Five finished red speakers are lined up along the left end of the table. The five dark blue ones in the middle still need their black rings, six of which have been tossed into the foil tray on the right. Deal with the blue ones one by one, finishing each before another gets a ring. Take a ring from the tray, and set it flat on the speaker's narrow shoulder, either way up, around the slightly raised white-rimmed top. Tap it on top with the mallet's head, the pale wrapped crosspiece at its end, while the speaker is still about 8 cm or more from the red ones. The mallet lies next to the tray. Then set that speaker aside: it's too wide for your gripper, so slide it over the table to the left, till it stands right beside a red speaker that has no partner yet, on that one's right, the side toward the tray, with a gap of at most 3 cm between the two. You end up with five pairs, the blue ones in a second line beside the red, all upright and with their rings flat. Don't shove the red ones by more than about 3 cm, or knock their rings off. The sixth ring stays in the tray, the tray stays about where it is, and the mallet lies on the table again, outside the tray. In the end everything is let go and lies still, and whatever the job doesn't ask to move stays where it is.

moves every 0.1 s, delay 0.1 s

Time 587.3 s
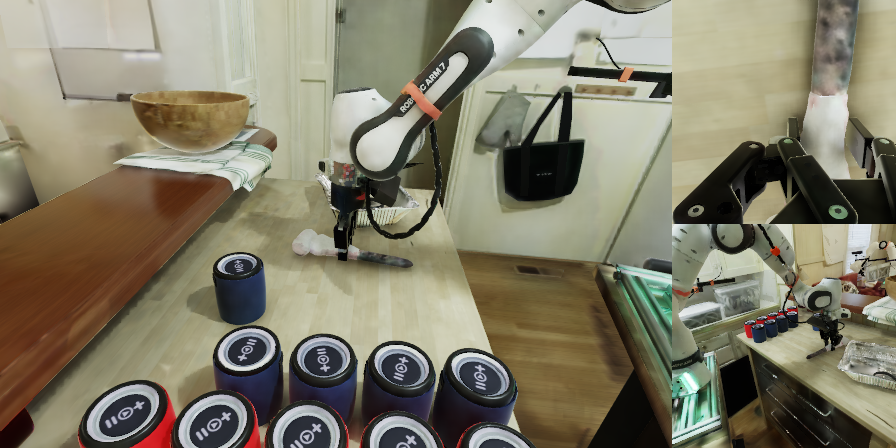C526 R508607424500600500476500403037e594471381

R503474498
R503451498500500499490
R503431498499500497490
R502417498498500495490
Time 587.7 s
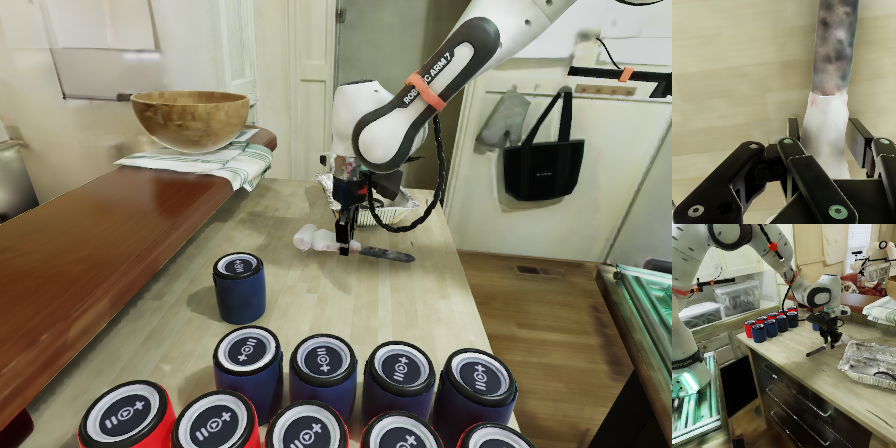C526 R509599424501600500476500403037e597467379

R501411497498500494490
R496414489498500493490
R490420481497500493490
R483445469497500493490
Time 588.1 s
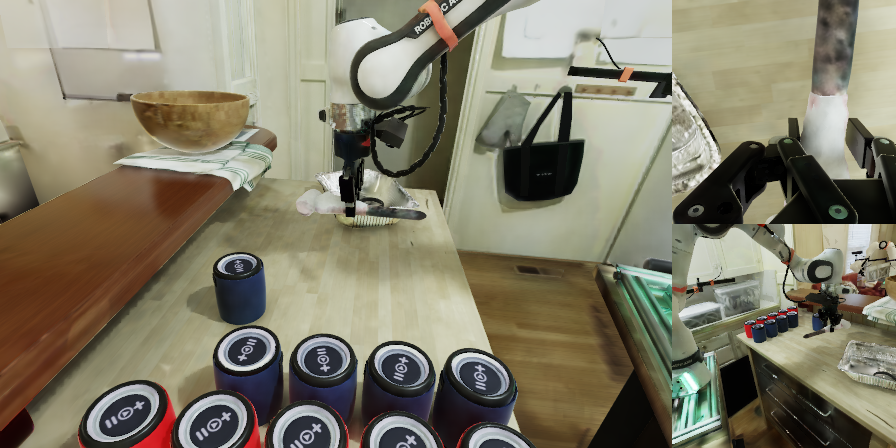C526 R511573422509600499477501403037e602458374

R478468460498501494490
R475487455498502495490
R479497467499502496490
R479501469499502496490
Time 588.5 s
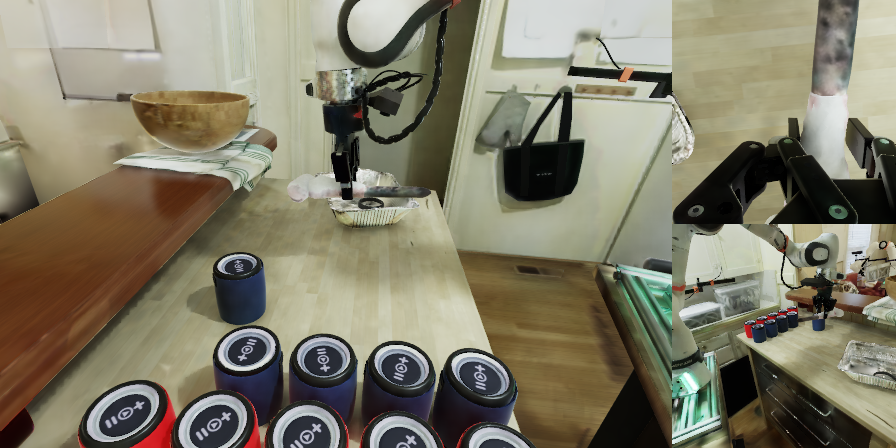C526 R507565409514599497478500403037e603456370

R477503470499502496490
R474505466499502496490
R475505472499502497490
R473505470499502497490
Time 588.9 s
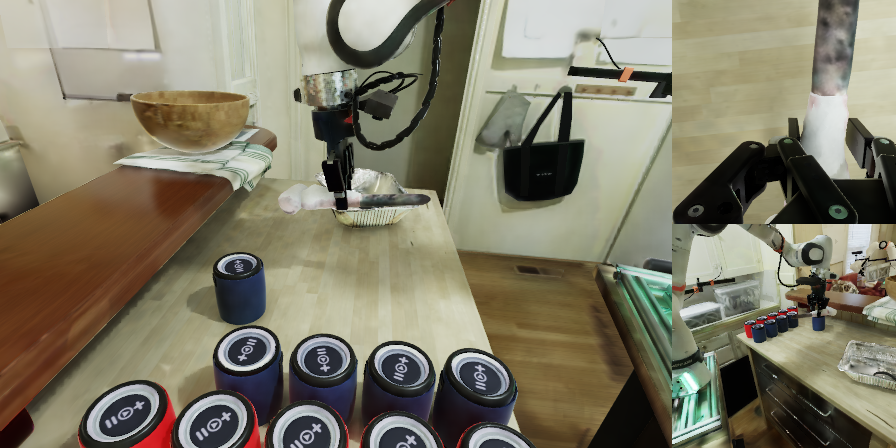C526 R504566398517598496478500403037e600457367

R473505468499502496490
R472505463499502496490
R474504471499502496490
R473505469499502496490
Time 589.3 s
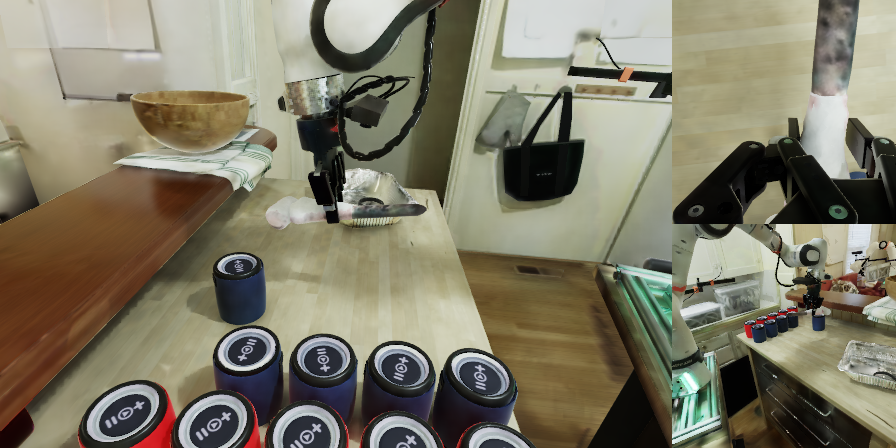C526 R500567387521598495478500402037e597459365

R474505471499503496490
R474505472499503497490
R475505474500502497490
R478504479500502498490
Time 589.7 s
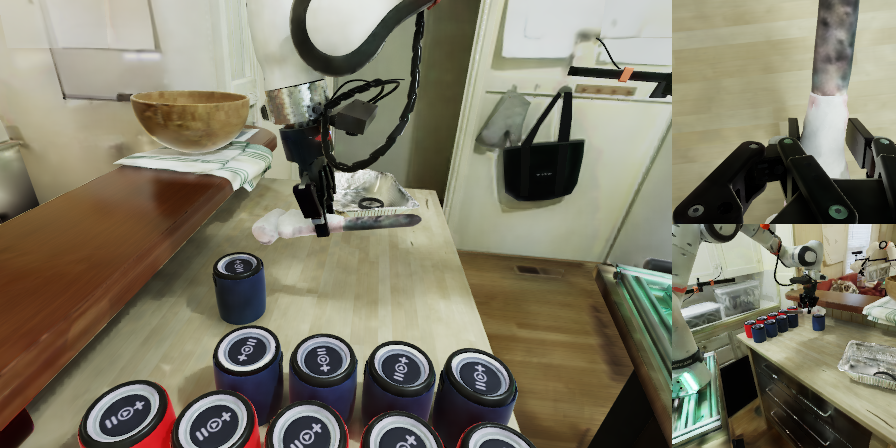C526 R497568378524597495478500403037e593462363

R480504483500502498490
R482503487499502498490
R483503490499502498490
R484502491499502498490
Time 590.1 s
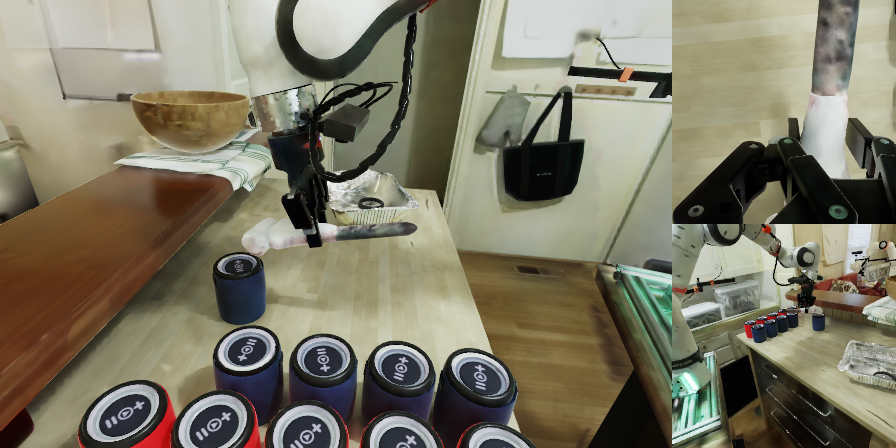C526 R494569373525597494478500402037e591464361

R484502491500502498490
R484502491
R485503490
R486503492
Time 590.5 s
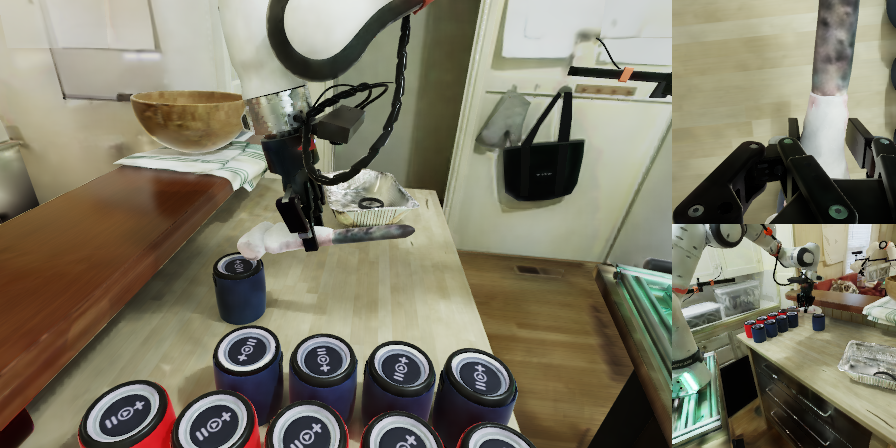C526 R493569370526596494478500402037e589466361

R487502495
R488502498
R489501500
R489501501
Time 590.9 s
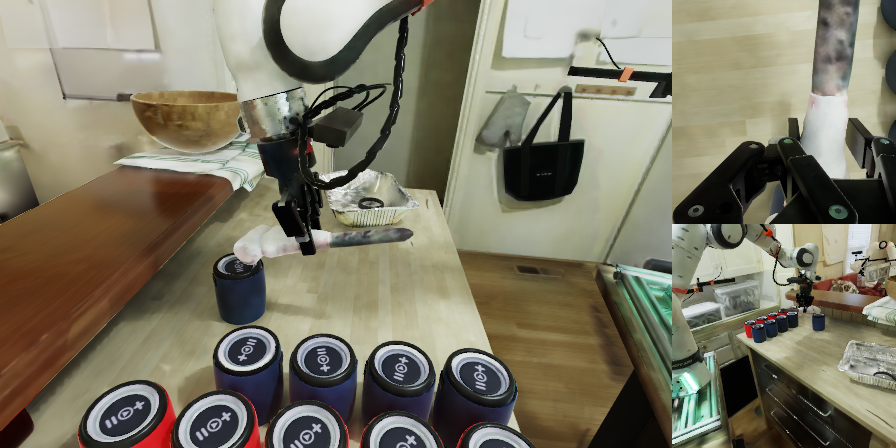C526 R493569369526596494478500402037e589467360

R489501501
R489501501
R489499501
R490496501
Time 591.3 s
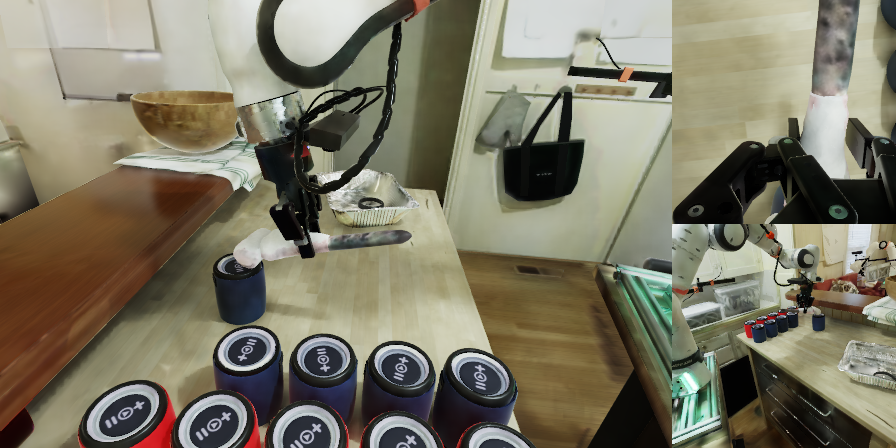C526 R492571369528596494477501403037e587469361

R493494501
R497494501
R500496500
R502499500
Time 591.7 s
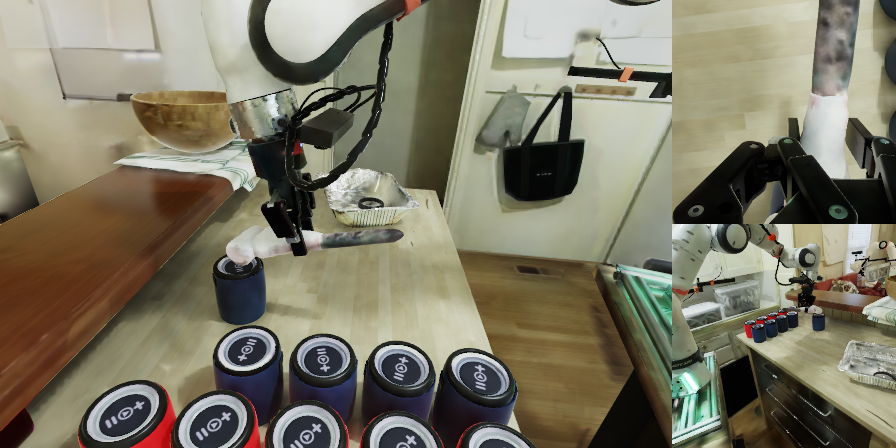C526 R489569369527596494476501403037e586470361

R503500499
R503500500
R503500500
R503500500
R503500500
R503500500
R503500500
R502500500
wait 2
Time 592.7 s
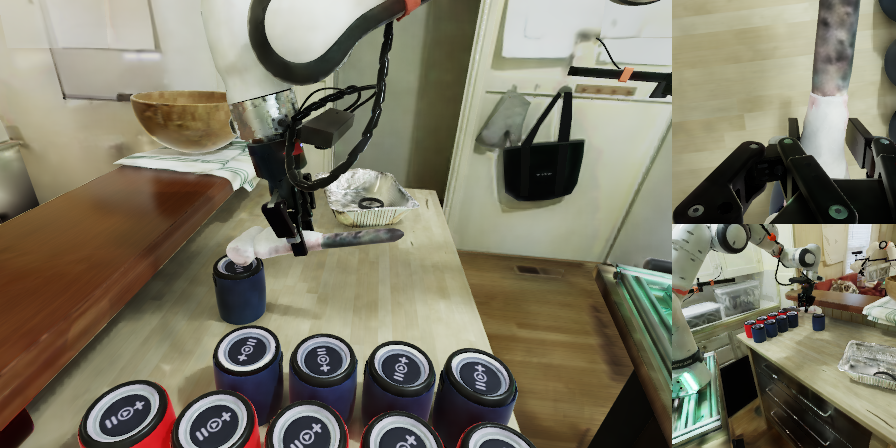C526 R490570369527596494476501403037e586470361

hold
hold
hold
hold
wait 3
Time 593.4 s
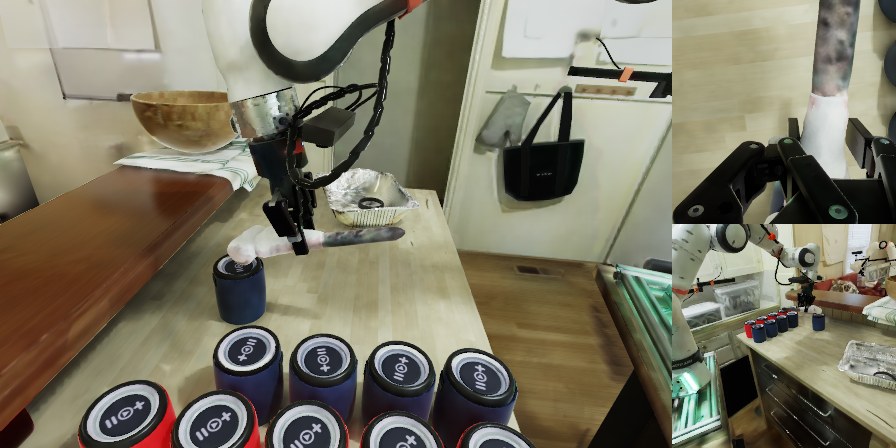C526 R490569369527596494476501403037e587470361

hold
R499504500
R499507500
R499508500
R499510500
R498511500
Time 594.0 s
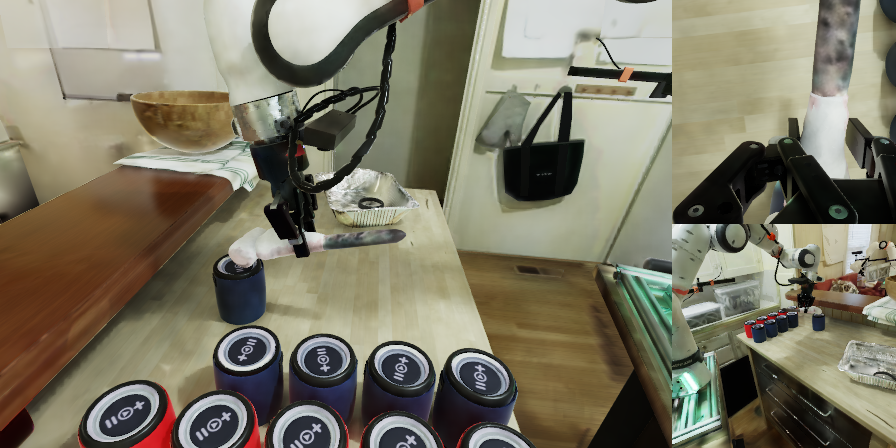C526 R491571369527596494476501403037e587470361

R498510500
R497511501
R496512501
R496512501
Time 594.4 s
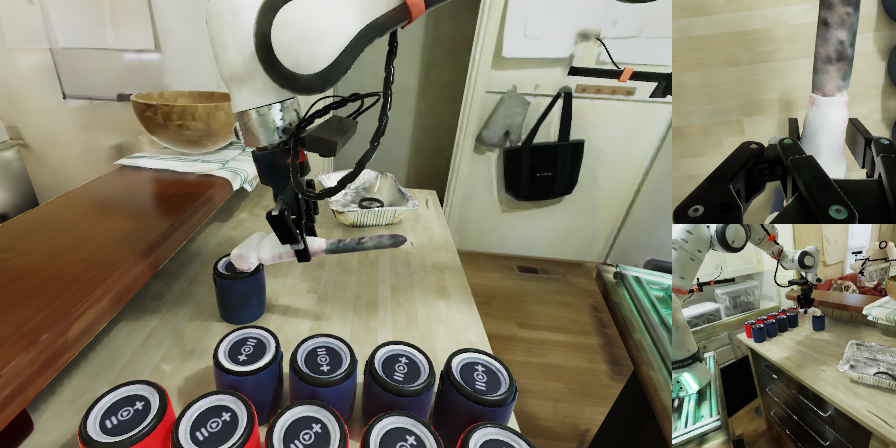C526 R491572369527596494476501403037e587470361

R496514501
R495515501
R495515501
R494516502
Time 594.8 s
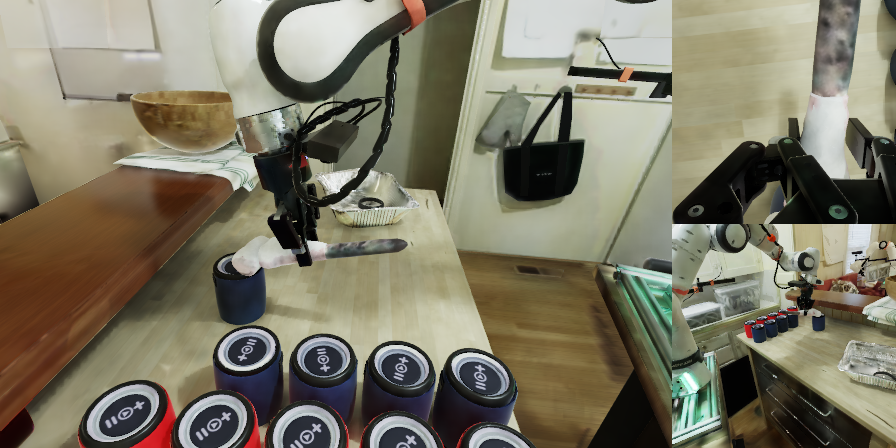C526 R491575369527596494476501403037e587470361

R494516502
R494517502
R494520502
R500500500
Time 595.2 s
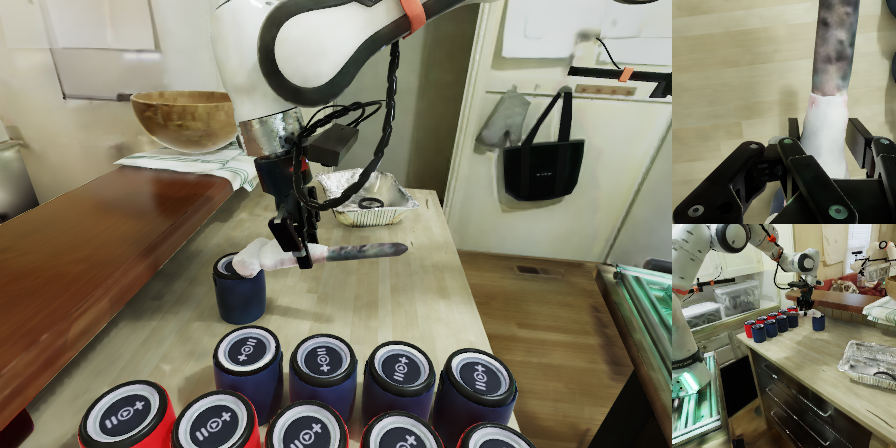C526 R492575369527596494476501403037e587470361

R500500500
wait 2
R500482500
R499465500
R500466500
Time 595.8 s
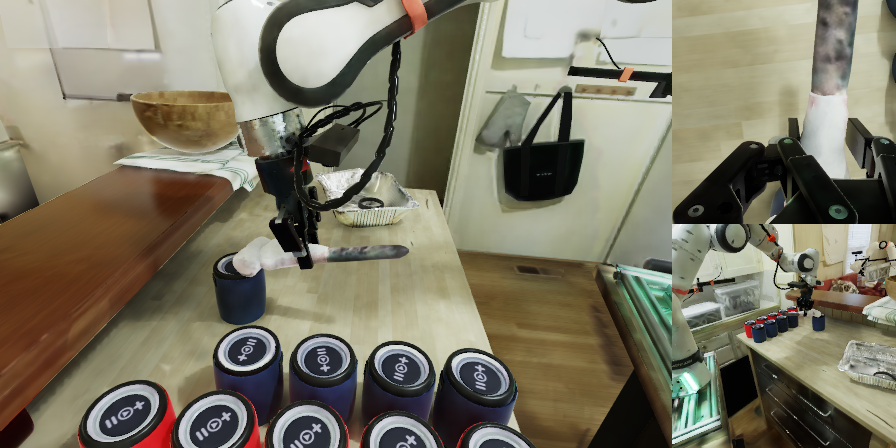C526 R491573369526596494476501403037e587469361

R501473500
R501486499
R501496499
R501502499
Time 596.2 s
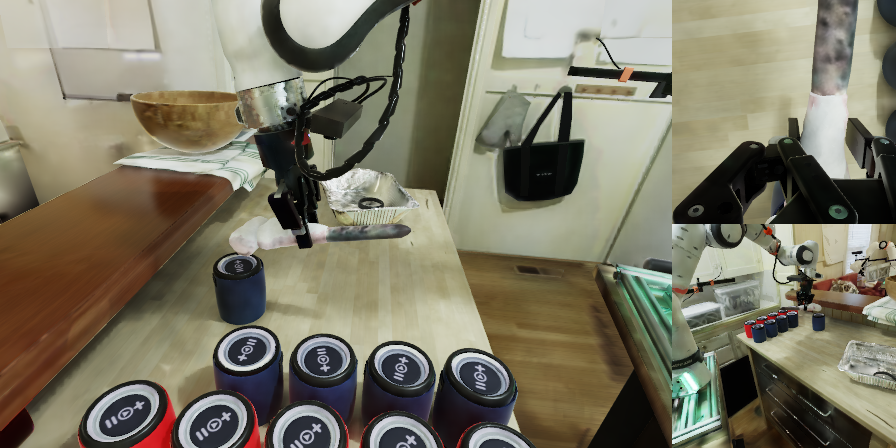C526 R491566369525597495477501403037e589466360

R501502499
R500502499
R498502499
R497502499
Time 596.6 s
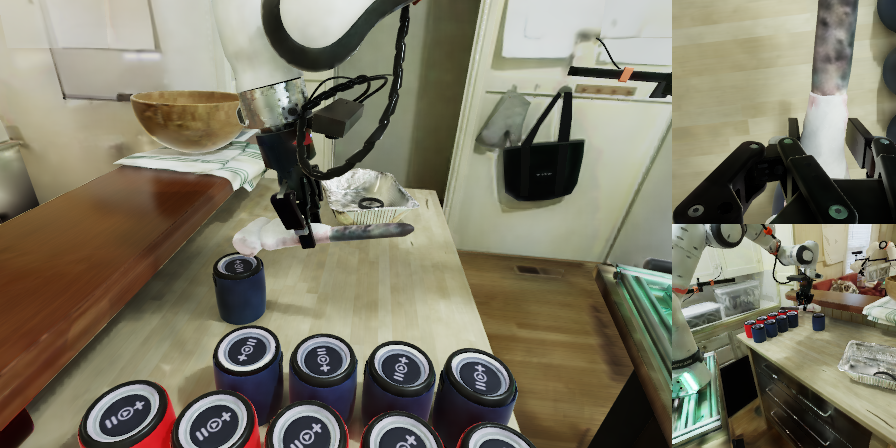C526 R493566369527596495477501403037e589466360

R496501499
R496500499
R496500499
R497499498
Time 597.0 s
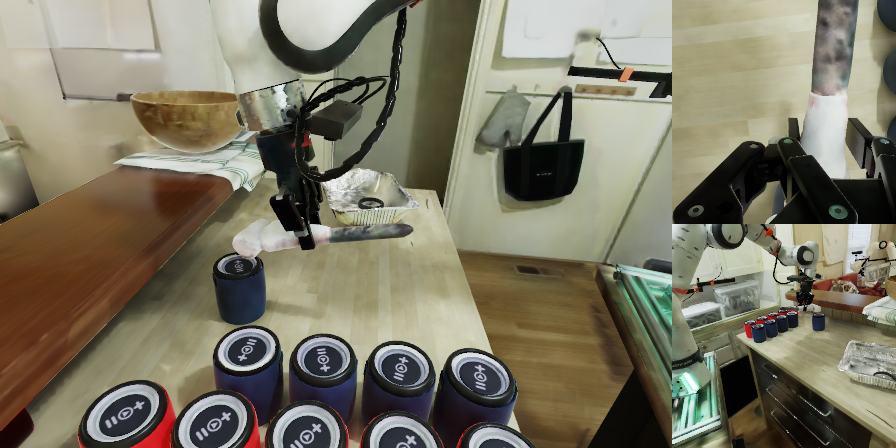C526 R492567369527596494476501403037e589467361

R499499499
R500500499
hold
hold
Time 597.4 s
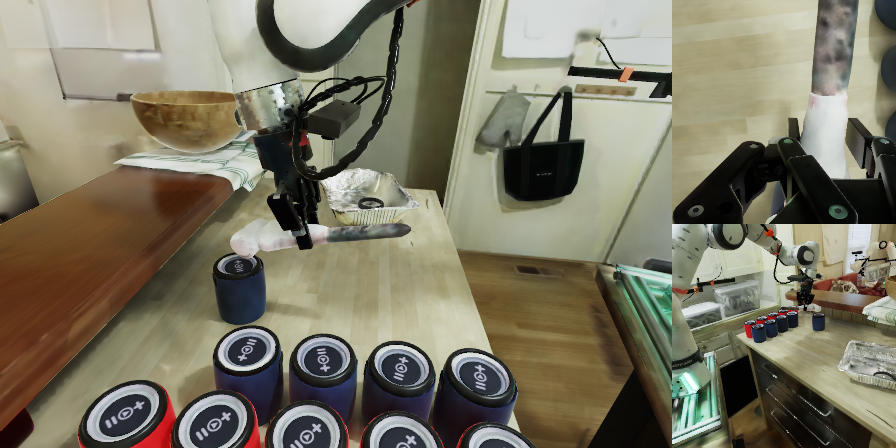C526 R492567369527596494476500403037e589467361

R504500511500500501490
R508499523501500503490
R512499537501500505490
R515498548502500507490
R519497552502499508490
R519496539502499507490
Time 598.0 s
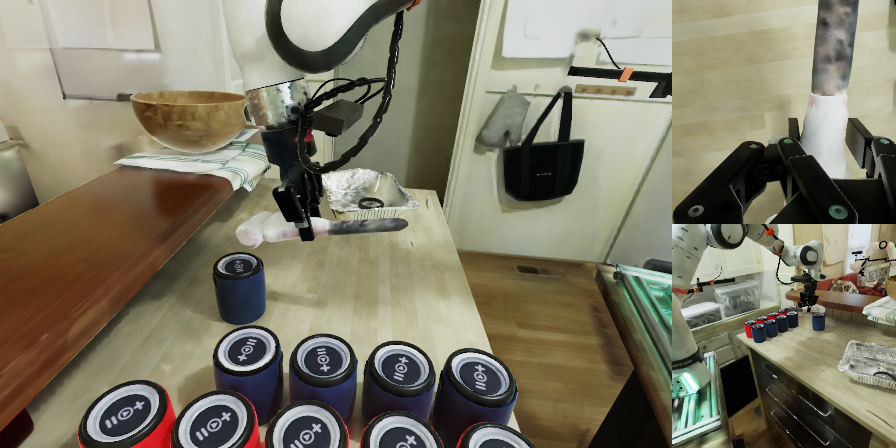C526 R492567380523597493474500404037e590466364

R521494537503498507490
R521494536503498507490
R523494541503498508490
R521495534503498507490
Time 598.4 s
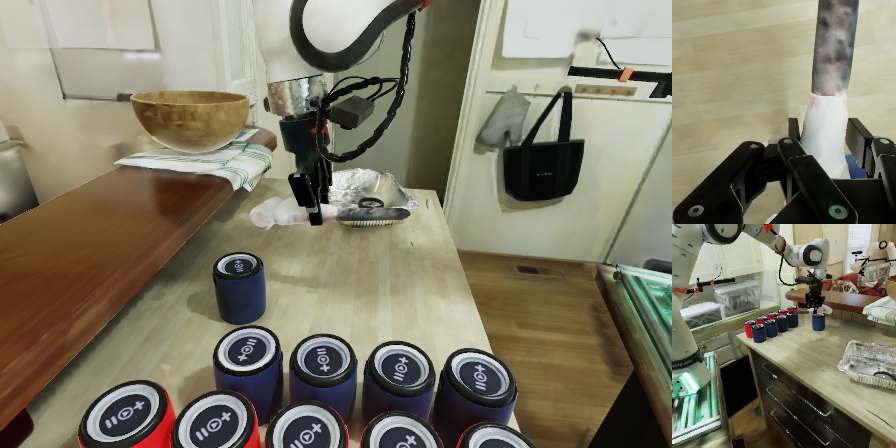C526 R495567392518598495473500404037e594462367

R522495536503499507490
R522495537503499507490
R522495541503499508490
R520495533502498507490
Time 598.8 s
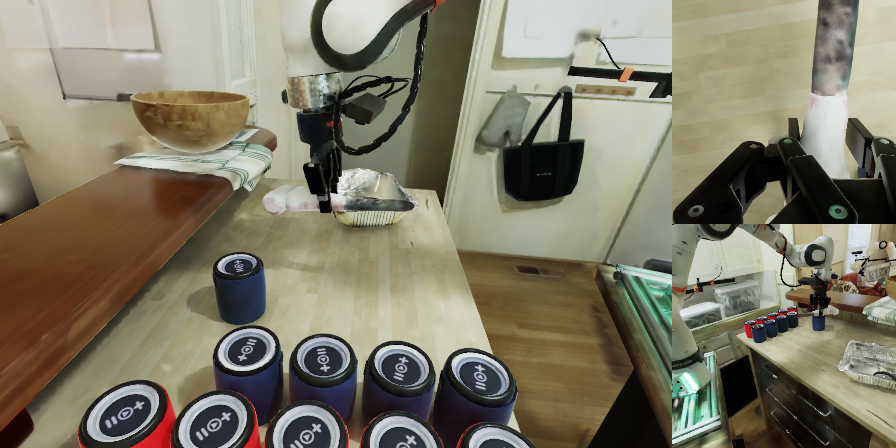C526 R499566403513599496472500404037e598460370

R520497535502498508490
R520499536502498509490
R521501541503499509490
R520500531503499507490
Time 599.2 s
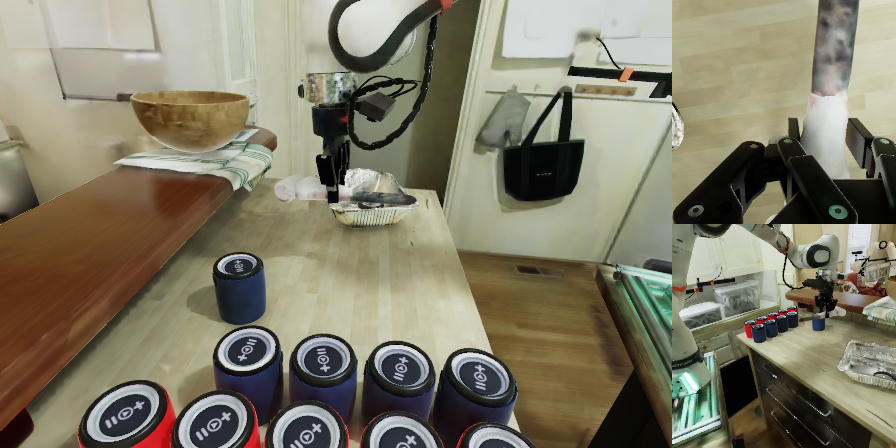C526 R502567415507600497471500404037e601458372

R518512525502498506490
R515523518502498505490
R513534516502497505490
R510543511502498504490
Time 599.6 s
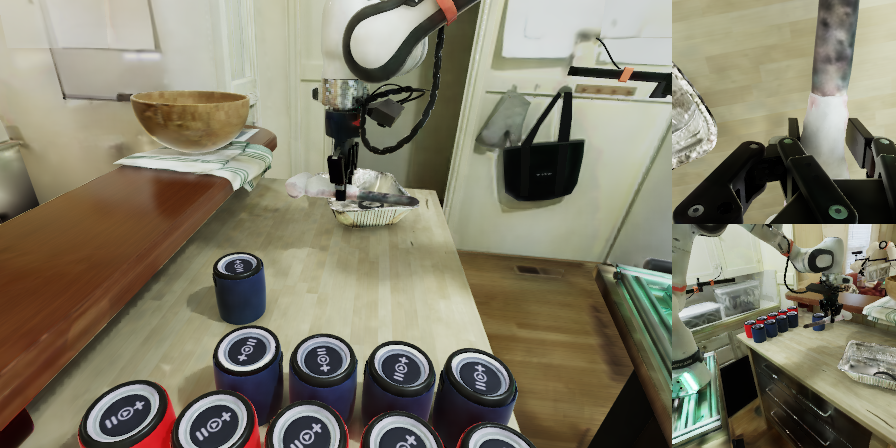C526 R506572422503600499471500404037e602458375

R507549508501498503490
R504552504501498503490
R502539503501497503490
R502537503502497503490
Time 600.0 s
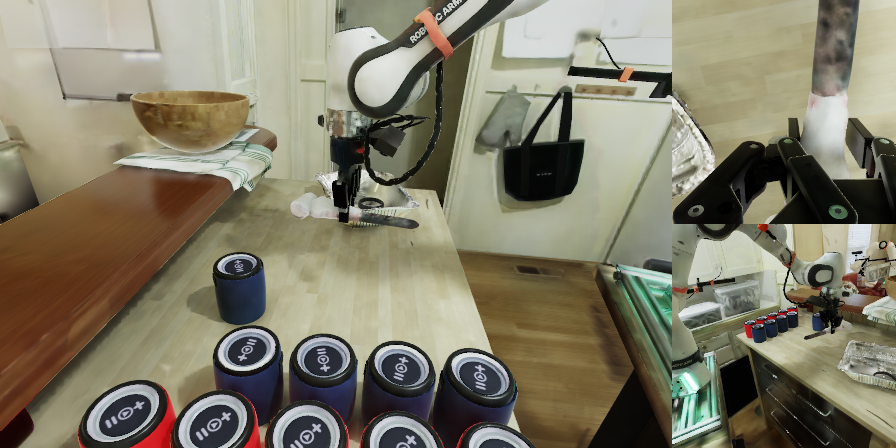C526 R507586423503600498470499405037e600462377

R502534504502497502490
R502532504502497502490
R502530504502497502490
R502525505503497502490
